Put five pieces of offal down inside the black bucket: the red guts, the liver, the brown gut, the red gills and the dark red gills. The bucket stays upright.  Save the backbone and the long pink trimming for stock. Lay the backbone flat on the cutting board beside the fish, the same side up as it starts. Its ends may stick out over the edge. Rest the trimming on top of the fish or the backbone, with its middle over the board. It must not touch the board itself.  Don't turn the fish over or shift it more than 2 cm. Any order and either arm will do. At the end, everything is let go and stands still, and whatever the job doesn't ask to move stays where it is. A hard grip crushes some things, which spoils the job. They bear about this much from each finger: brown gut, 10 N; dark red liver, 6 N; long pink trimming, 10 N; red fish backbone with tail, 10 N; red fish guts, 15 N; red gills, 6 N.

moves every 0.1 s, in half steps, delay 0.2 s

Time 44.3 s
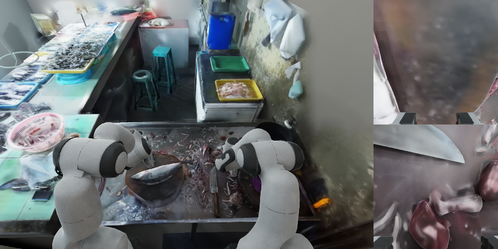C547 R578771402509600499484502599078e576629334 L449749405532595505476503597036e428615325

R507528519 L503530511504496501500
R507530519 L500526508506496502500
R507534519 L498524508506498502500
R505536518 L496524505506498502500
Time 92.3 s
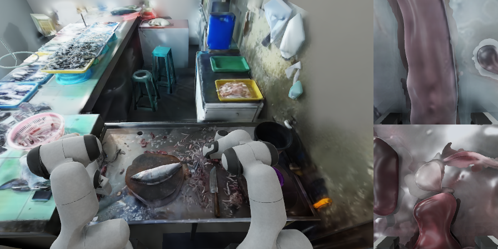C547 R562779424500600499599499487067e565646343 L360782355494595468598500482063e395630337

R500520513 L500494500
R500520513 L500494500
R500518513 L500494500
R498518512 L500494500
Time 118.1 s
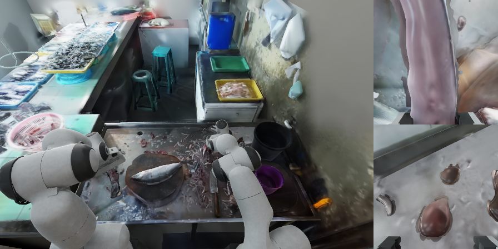C547 R580768469525589538583500444065e558670348 L394739374520595474578500563036e412605309

L575498558502452501500
L562500552502458501500
L567502556502456501500
L572506559502452501500
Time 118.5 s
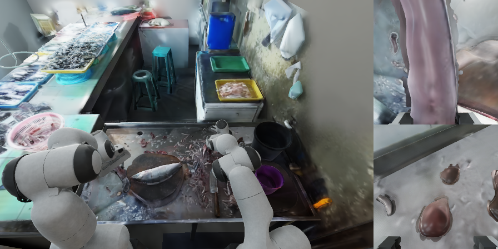C547 R580768469525589538583500444065e558670348 L404738379525594478565501576036e414605309

L559508553504458501500
L566510557502456501500
L571512561502452501500
L561512556502458501500
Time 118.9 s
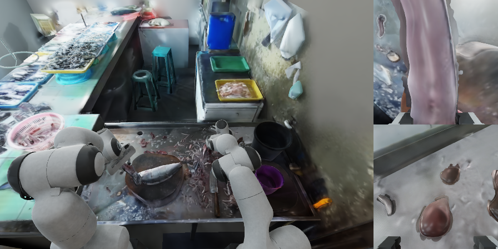C547 R580768469525589538583500444065e558670348 L414738384528594483550501587036e416606310

L568512558502456501500
L573512562502450501500
L561512554502456501500
L566512557500454500500
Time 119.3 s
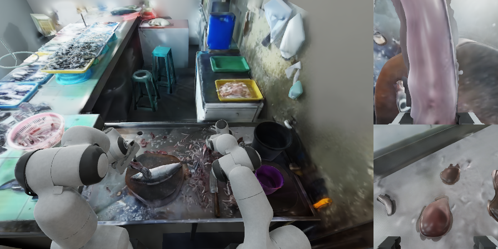C547 R580768469525589538583500444065e558670348 L423738389531595489532501595036e418606311

L571514561500450500500
L561514556500458500500
L568518558502456501500
L573524562502452501500
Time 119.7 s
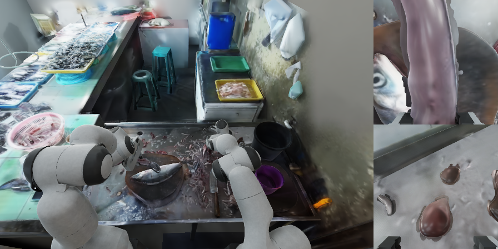C547 R580768469525589538583500444065e558670348 L433738395532595495513501599036e421607313

L561524554502458501500
L567534556501454498500
L568542558501448498500
L552538551501456498500
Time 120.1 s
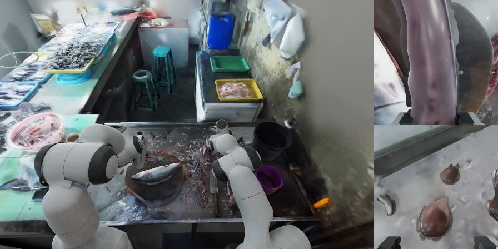C547 R580768469525589538583500444065e558670348 L442739400532595501496501600036e425609317

L540552541500468500500
L527560535500478500500
L519562533502482499500
L518560530502484499500
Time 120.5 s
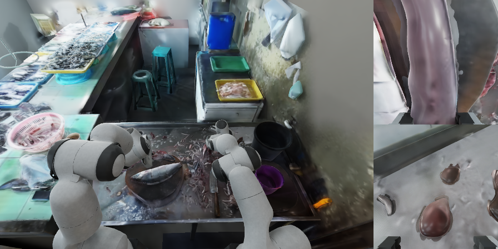C547 R580768469525589538583500444065e558670348 L448744403531595505481501598036e428612322

L517554528502486499500
L515546527502488499500
L511534526502490499500
L507530525502492499500
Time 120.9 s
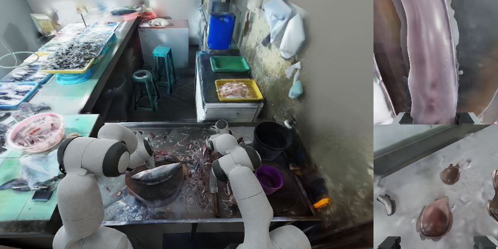C547 R580768469525589538583500444065e558670348 L450751404531595506477501597036e429616326

L506528523502492499500
L504528520502492499500
L505528518505494497500
L505528518505494497500
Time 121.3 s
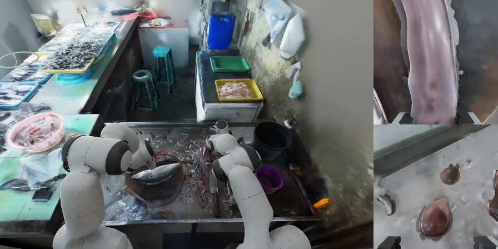C547 R580768469525589538583500444065e558670348 L451753405530595506476502597036e430618329

L505526518505494497500
L502524520502494499500
L501520519502494499500
L501516519502494499500
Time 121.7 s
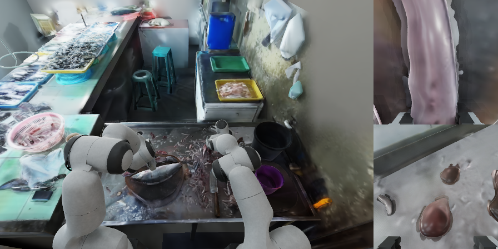C547 R580768469525589538583500444065e558670348 L451755405530595506476501597036e430619330

L501514519502494499500
L501512519502494499500
L501512519502494499500
L502512515502494499500
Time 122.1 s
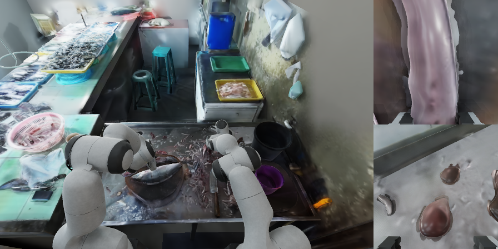C547 R580768469525589538583500444065e558670348 L451756405530595506476501597036e430620331

L501510511
L503506505
hold
hold
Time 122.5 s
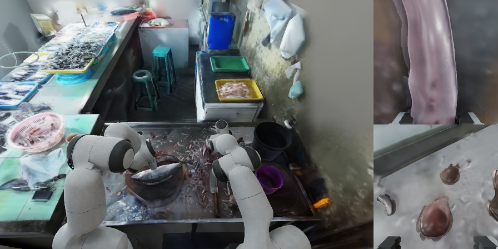C547 R580768469525589538583500444065e558670348 L451758407531595508473501596036e430621332

L500496500
L499496498
L499496498
L499496498
L499496498
L499496498
L499496498
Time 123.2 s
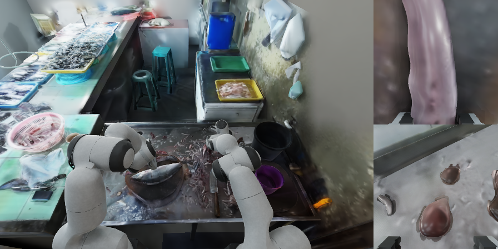C547 R580768469525589538583500444065e558670348 L451757408531595508473500596036e430621333

L499496498
L499496498
L499496498
L499498498
L499498496
L499498496
L499500496
L499500496
L499500496500500500518
L499500496500500500518
L501500498500500500509
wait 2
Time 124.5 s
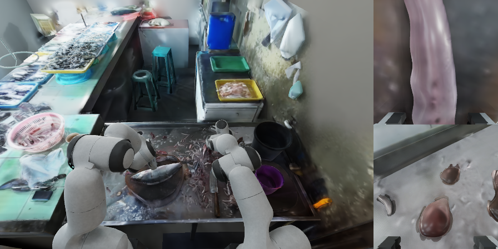C547 R580768469525589538583500444065e558670348 L451757407531595508473500596055e430621332

hold
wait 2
L500470500
L500438500
L501420504500512500500
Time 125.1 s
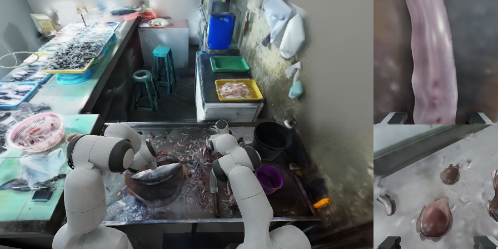C547 R580768469525589538583500444065e558670348 L451757407531595508473500596053e430620331

L502414507499524502500
L501428511499536504460
L500446513498544506460
L501464517500550508462
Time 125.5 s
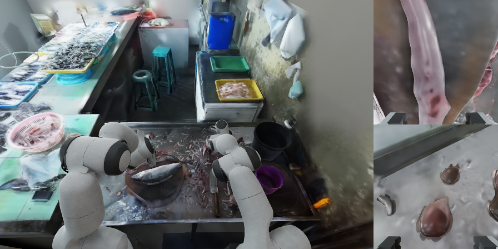C547 R580768469525589538583500444065e558670348 L452746410533594508483498598038e429616327

L501474525500554506484
L502484534500554506500
L501488540500556506500
L499496546500556508500
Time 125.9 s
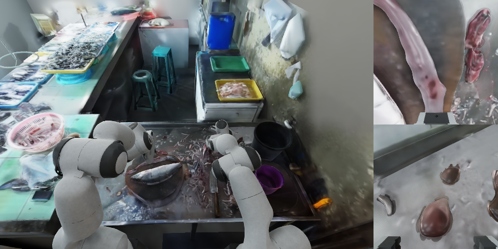C547 R580768469525589538583500444065e558670348 L453740411532595501508496600000e428614324

L497504551500556508500
L496512555500556508500
L495518557500556508500
L495520559500556508500
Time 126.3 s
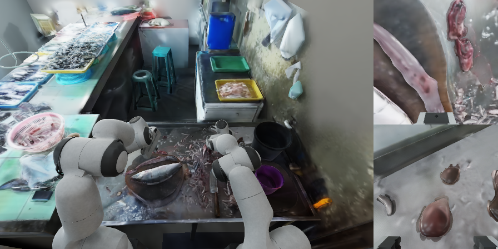C547 R580768469525589538583500444065e558670348 L454737415529595495535494593000e428615326

L497520560500556508500
L497520560500556508500
L497520558502556509500
L496524555502556509500
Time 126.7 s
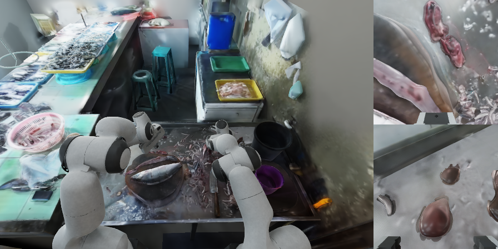C547 R580768469525589538583500444065e558670348 L455737421525596489560494580000e428619331

L497526553500556508500
L496530549500556508500
L496532549500554508500
L495538544500554508500
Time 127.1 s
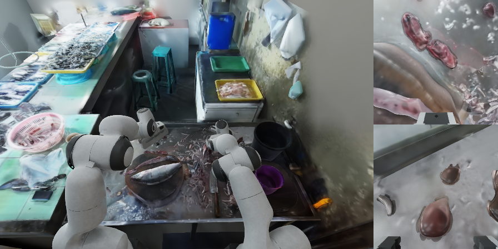C547 R580768469525589538583500444065e558670348 L455738426519597485580493560000e429623335

L494540542500556508500
L493544538502556509500
L493546536502556509500
L492550533502554509500
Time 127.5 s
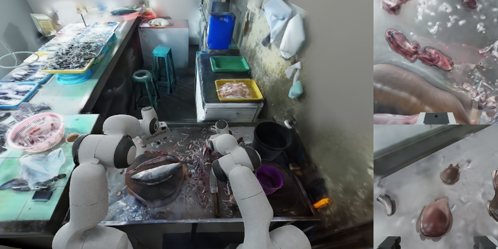C547 R580768469525589538583500444065e558670348 L456742430513598483593494535000e430628339

L491552531501554511500
L489554528501554511500
L490554526501556511500
L491554524502556509500
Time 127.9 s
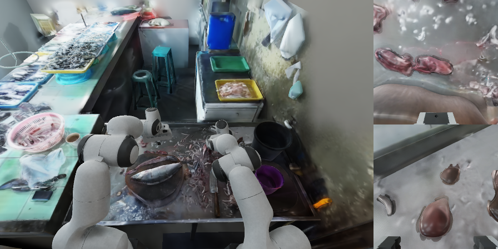C547 R580768469525589538583500444065e558670348 L456747432506598482600495508000e431632343

L491554522502556509500
L492562520502540509500
L490564518502524507500
L490564518502512507500
